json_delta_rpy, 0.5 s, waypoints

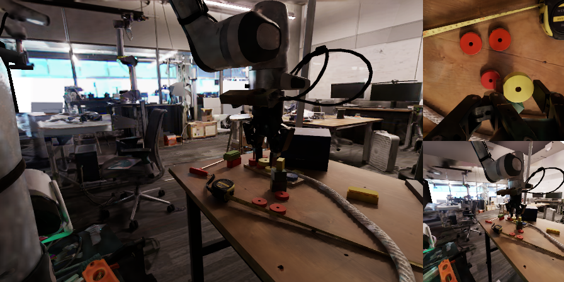R 506 8 103, 2 1 -100, 4 100 1, 35. Camera 65 -296 269, 64 74 -22, 76 -65 -2

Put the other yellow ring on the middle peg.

{"arm": {"position": {"x": 91.7, "y": 49.9, "z": 54.0}, "rotation": {"roll": -0.9, "pitch": 0.8, "yaw": 50.6}, "grip": 0.00}}
